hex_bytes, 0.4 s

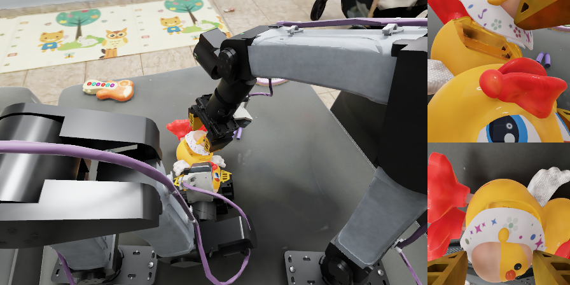R -15 436 327, -38 93 -4, 50 17 -85, 48. L -12 506 260, 0 25 97, 99 -14 4, 82. Camera 551, 2 81 58, 100 -2 0

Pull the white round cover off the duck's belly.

7FD802800800800800ACC8008008008008008008E4
